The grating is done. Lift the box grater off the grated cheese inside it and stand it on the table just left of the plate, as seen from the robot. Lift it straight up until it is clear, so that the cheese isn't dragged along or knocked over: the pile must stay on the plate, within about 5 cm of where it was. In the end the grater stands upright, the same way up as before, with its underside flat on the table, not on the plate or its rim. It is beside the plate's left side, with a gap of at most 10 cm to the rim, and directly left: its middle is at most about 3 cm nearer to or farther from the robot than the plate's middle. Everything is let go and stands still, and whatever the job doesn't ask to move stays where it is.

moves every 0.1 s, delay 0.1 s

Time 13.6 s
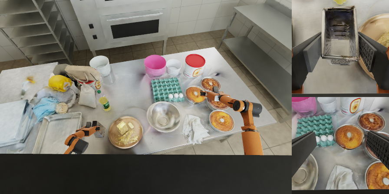C555 R597693393499566575600503499072e600651255 L402745352501582558600499500045e392653231 E500554

L500521501
L501515501
L501511500
L500508500
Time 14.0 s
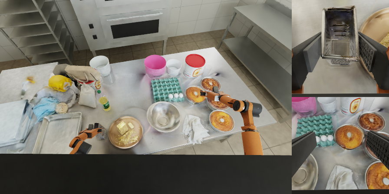C555 R597693393499566575600503499072e600651255 L402753352500582558600500500045e396654233 E500554

L500505501
L500504501
L500502500
hold
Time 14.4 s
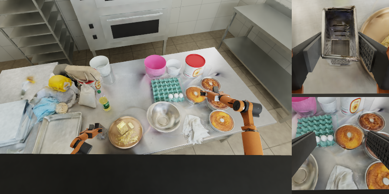C555 R597693393499566575600503499072e600651255 L402755353500581558600500500045e397654235 E500554

hold
hold
L500501500500499500516
L500500500500499500516
L500500500500500500513
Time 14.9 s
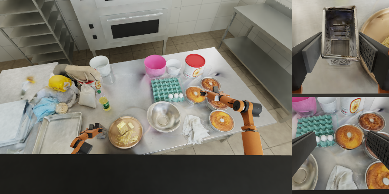C555 R597693393499566575600503499072e600651255 L402755353500581558600500501051e397654235 E500554

hold
hold
hold
hold
L500491497500500500514
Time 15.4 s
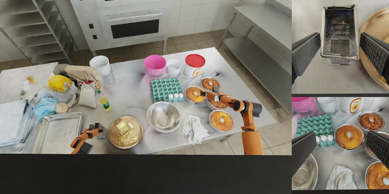C555 R597693393499566575600503499072e600651255 L402755353500581558600499501059e397654234 E500554

L500482495500500500514
L500471487500500500510
L500461481
L499460473
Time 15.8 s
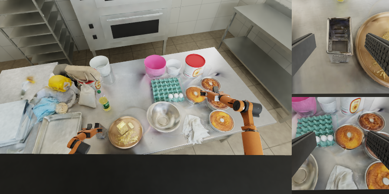C555 R597693393499566575600503499072e600651255 L402744350500581559600499501071e395653228 E500554

L499461469
L500472473
L500481479
L500491489
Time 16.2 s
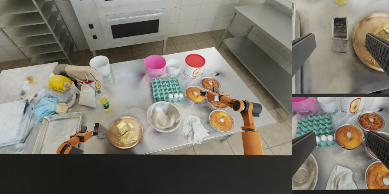C555 R597693393499566575600503499072e600651255 L402730339500581559600499501071e392651215 E500554

L500499497
hold
hold
hold
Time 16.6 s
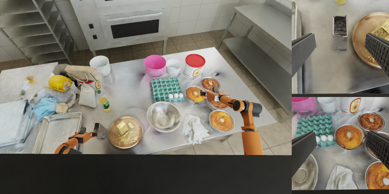C555 R597693393499566575600503499072e600651255 L402729337500581558600499501071e392651213 E500554

hold
hold
hold
hold
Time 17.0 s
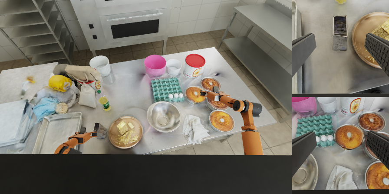C555 R597693393499566575600503499072e600651255 L402729337500581558600499501071e392651213 E500554

hold
hold
hold
hold
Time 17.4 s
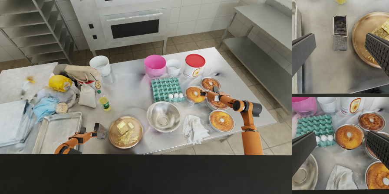C555 R597693393499566575600503499072e600651255 L402729337500581558600499501071e392651213 E500554

hold
hold
hold
hold
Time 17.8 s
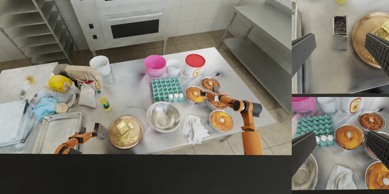C555 R597693393499566575600503499072e600651255 L402729337500581558600499501071e392651213 E500554

done
